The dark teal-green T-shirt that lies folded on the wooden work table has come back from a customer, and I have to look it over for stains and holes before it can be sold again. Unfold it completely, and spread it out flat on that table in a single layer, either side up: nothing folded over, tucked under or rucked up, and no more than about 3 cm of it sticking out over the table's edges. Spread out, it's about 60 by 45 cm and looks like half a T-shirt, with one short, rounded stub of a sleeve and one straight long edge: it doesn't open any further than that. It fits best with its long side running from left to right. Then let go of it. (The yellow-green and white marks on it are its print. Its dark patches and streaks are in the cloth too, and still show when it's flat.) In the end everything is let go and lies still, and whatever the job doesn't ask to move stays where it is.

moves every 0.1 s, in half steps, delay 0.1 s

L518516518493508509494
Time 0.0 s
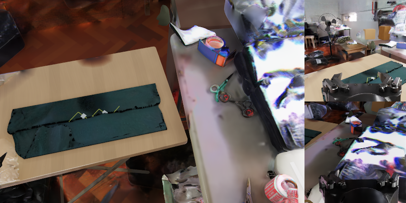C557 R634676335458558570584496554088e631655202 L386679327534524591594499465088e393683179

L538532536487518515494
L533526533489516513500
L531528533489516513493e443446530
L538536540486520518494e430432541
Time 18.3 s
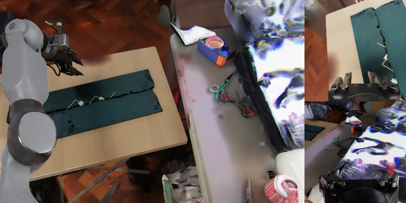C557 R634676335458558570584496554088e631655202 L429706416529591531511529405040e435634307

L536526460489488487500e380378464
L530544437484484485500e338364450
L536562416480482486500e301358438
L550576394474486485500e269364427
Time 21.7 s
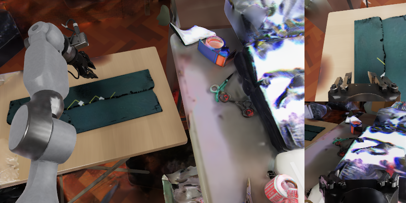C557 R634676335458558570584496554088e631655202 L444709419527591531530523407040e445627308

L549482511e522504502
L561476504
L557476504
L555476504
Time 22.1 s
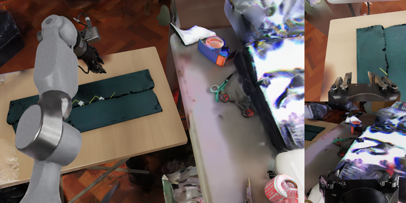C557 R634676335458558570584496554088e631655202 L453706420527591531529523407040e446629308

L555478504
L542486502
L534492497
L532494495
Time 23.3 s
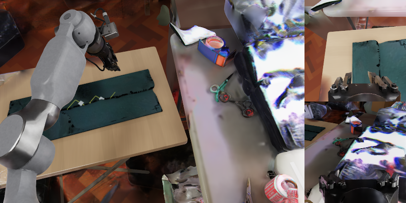C557 R634676335458558570584496554088e631655202 L466700417527591531529523407040e429637306

L502504498
hold
hold
hold
hold
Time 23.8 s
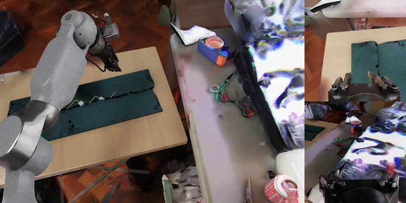C557 R634676335458558570584496554088e631655202 L467701417527591531529523407040e428638305

hold
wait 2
L478514484498500500500
L457528468496500498500
L450532467
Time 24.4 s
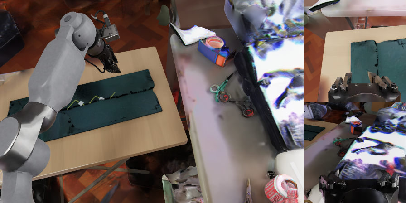C557 R634676335458558570584496554088e631655202 L462703414527591530529522407040e424640304

L456532466496502498500
L460530464496502496500e445500477
L459528468496500498500e450492479
L442532468494500505500
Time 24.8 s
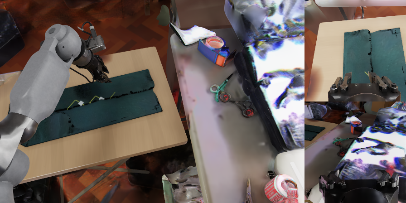C557 R634676335458558570584496554088e631655202 L452710407528592527530518406040e411643299

L452528467496502500500
L457530468496502498500
L454532466494500499500e460494478
L458528466e462486478
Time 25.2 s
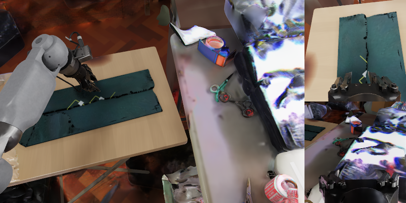C557 R634676335458558570584496554088e631655202 L445716401530592524530515406040e404644295

L451526471496500502500
L470516483
L482512486
L482514484498502498500e483486490
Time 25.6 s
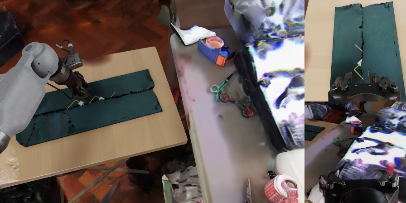C557 R634676335458558570584496554088e631655202 L438719397529593523529514405040e399642292

L478514484e483482490
L475510488
L483506492
L489506493498500498500
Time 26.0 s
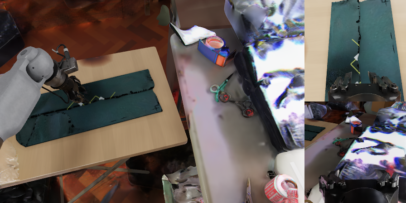C557 R634676335458558570584496554088e631655202 L434722394530593522529513405040e396640290

L491508491e496484498
L489506491e494480497
L483504494
L490502497
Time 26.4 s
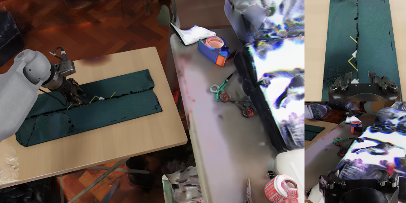C557 R634676335458558570584496554088e631655202 L432724392530593521530511405040e395639289

hold
hold
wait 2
L498514504
L499528508
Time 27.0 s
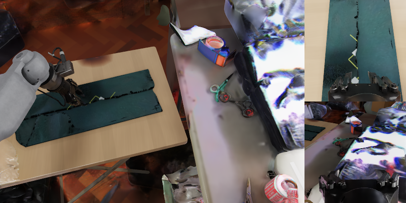C557 R634676335458558570584496554088e631655202 L431725393530593521530512405040e395640290

L501534506
L503524506
L500518504e511492511
L502516504e511488509
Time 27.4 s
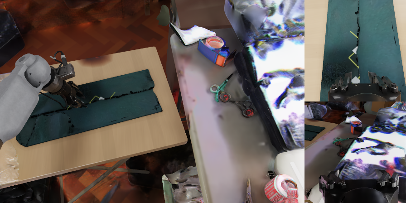C557 R634676335458558570584496554088e631655202 L432730394531593521530511405040e396641290

L496516502
L501512506
L502508504
L504510502
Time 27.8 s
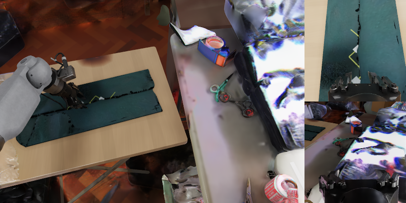C557 R634676335458558570584496554088e631655202 L431732394530593521530511405040e398640291

L504510502
L504508500500500500460e507492505
L504506500500500500460e507490505
L500504498498502502472
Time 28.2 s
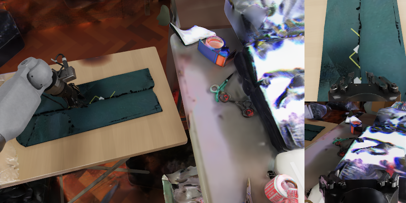C557 R634676335458558570584496554088e631655202 L431733395531593522530512406009e398640292

L504502498498502500491
L504502498498502500491
L504502498498502500491
L504502498
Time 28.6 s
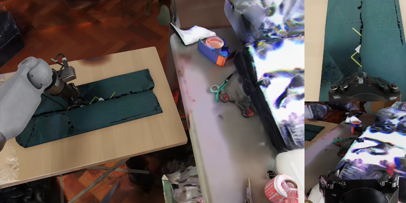C557 R634676335458558570584496554088e631655202 L431733395531593521530511405009e399639292

L504502498
L504502498
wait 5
L503482474500502500491
L507464447500506500491
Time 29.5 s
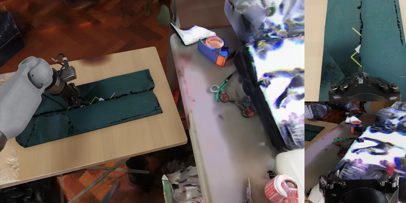C557 R634676335458558570584496554088e631655202 L432733392531593519529510405009e396638291

L504442443502506500491
L503428451504506500491
L504414479504506500491e471444475
L498406502e493442493
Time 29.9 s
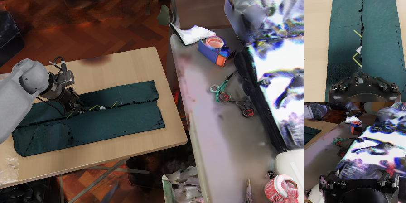C557 R634676335458558570584496554088e631655202 L434722381532593517523509403009e389631285

L485408546506502501491
L479420572508500501491
L474444585512496503491
L472458585514496503491
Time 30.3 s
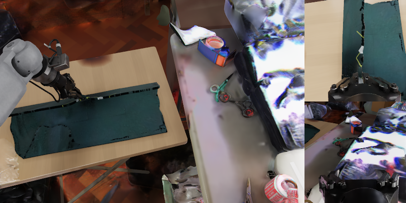C557 R634676335458558570584496554088e631655202 L432708391531593520521513403009e393625288

L477472569512496503491
L478484561512496501491
L478492557510496501491
L479494552510496501491
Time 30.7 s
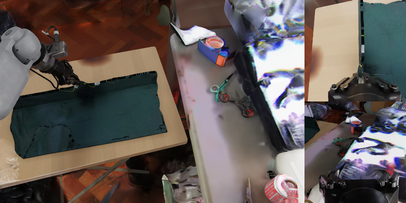C557 R634676335458558570584496554088e631655202 L430706403530592526521520404009e400625294

L482494540508496501491
L481496532508496501491
L483498530508496501491
L483498526508496501491
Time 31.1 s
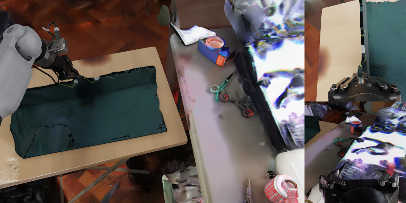C557 R634676335458558570584496554088e631655202 L429706408529591529520524405009e404627296

L482498524508496501491
L484498522508496501491
L484498520506496501491
L484498520506498501491
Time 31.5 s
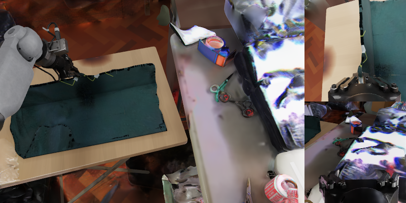C557 R634676335458558570584496554088e631655202 L428707411528590533520528406009e405628297

L484498518506496501491
L485496512504496500491
L488494505
L486494505
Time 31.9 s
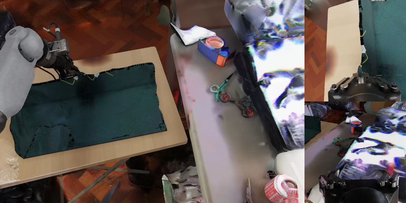C557 R634676335458558570584496554088e631655202 L428708413528590534520530407009e406629297

L488494505
L488494505
L488494505
L490496503
L494496503
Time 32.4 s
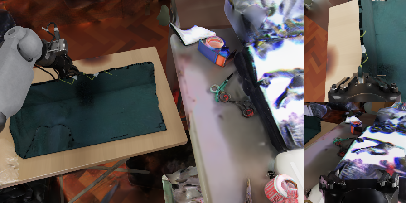C557 R634676335458558570584496554088e631655202 L426707413528589535521530407009e406629297

hold
hold
hold
L499502508504500502491
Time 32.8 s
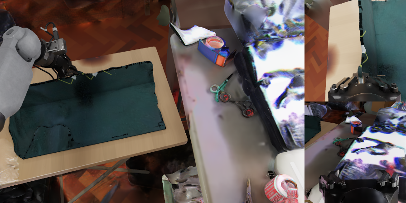C557 R634676335458558570584496554088e631655202 L426707414528589535522530407009e406629297

L497504514506500501491
L497506514506500501491
L497506514
L499506514504502502491
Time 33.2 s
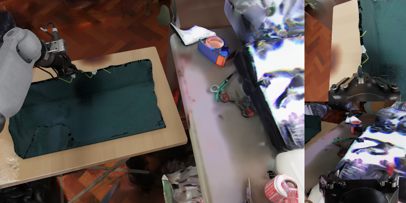C557 R634676335458558570584496554088e631655202 L425708417527588539522534409009e406630297

L501506514506502501491
L501504512
L504502504502500500533
L504500502502500500533
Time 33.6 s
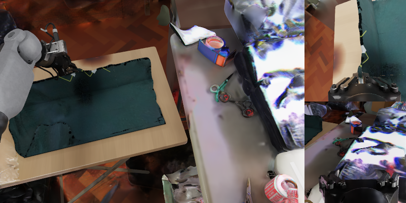C557 R634676335458558570584496554088e631655202 L424708419526587542522537410014e406630298

L506502499500502500527
L502500500500500500509
hold
L506500499
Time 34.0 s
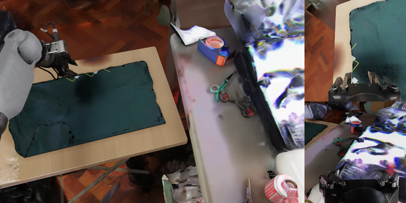C557 R634676335458558570584496554088e631655202 L425709419526587542521537410040e406630298

hold
hold
hold
hold
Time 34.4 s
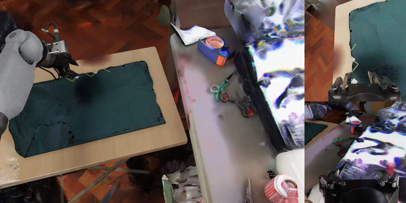C557 R634676335458558570584496554088e631655202 L425709419526587542521537410040e406630297

hold
hold
L491510473494504501500
L484518443490508499500
L481522434488508499500
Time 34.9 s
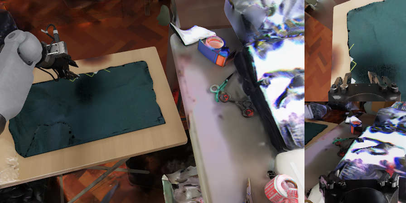C557 R634676335458558570584496554088e631655202 L423710414527588538519534408040e403630295

L485522433486508499500
L491522431486510497500
L485522435488510497500
L483524431488508499500
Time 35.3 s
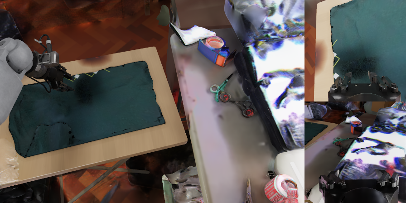C557 R634676335458558570584496554088e631655202 L420714401530591529514525404040e395629290

L487524429486508499500
L487522433486510497500
L485520435488510497500
L485522433488508499500
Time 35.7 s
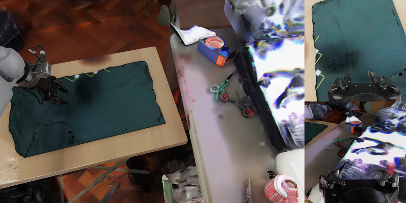C557 R634676335458558570584496554088e631655202 L416718386533593518508516402040e388628285

L487524435488508499500e480488480
L494516458492506499500e491488491
L491512467492504501500
L493510467494504499500
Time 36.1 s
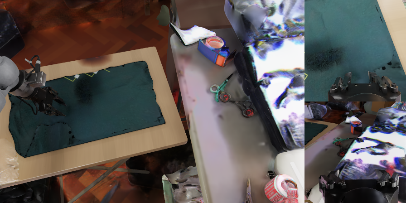C557 R634676335458558570584496554088e631655202 L414721377534593511505510401040e385627281

L495510468494504499500
L495510472494504499500
L498508478496504498500
L496508480
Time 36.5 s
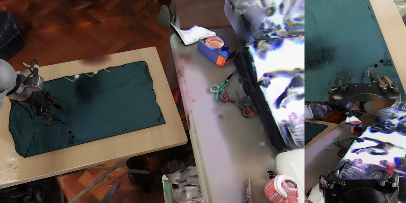C557 R634676335458558570584496554088e631655202 L413722373535593508502508400040e384627280

L496508480496502500500
L498508482e502490500
L498508482496502500500e502488502
L496506484
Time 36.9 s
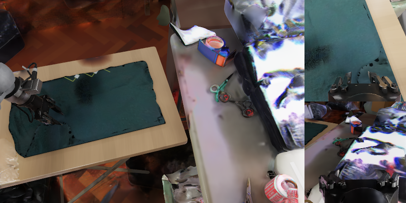C557 R634676335458558570584496554088e631655202 L412723370535594506502506400040e383626279

L497504492
L500502496
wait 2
L500516502
L499530506
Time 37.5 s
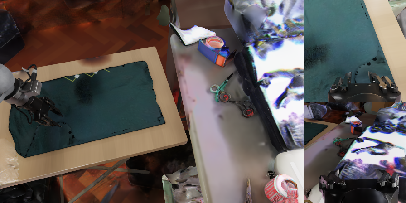C557 R634676335458558570584496554088e631655202 L412724369535594506501506400040e383626279

L501534508
L503526506
L501520506
L500518504
